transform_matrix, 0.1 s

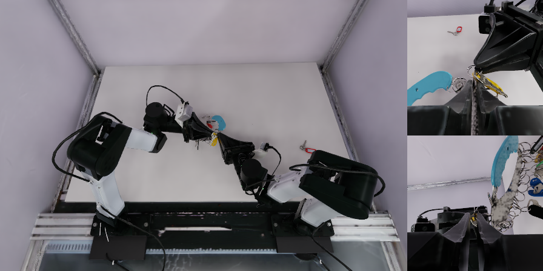R 263 -46 167, 97 25 -4, -6 8 -99, 3. L 282 -4 168, -13 -99 5, -99 14 2, 2. Camera -115 -1 853, 49 3 -87, 0 -100 -3
right matrix: 0.243 -0.062 0.968 0.263 -0.965 0.084 0.248 -0.046 -0.097 -0.995 -0.039 0.167; gripper: 0.003
left matrix: 0.025 -0.991 -0.135 0.282 0.043 0.136 -0.990 -0.004 0.999 0.019 0.046 0.168; gripper: 0.002

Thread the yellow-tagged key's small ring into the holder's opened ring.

right matrix: 0.165 -0.055 0.985 0.265 -0.981 0.098 0.170 -0.047 -0.105 -0.994 -0.037 0.169; gripper: 0.000
left matrix: 0.024 -0.990 -0.136 0.283 0.043 0.137 -0.990 -0.004 0.999 0.018 0.046 0.168; gripper: 0.000
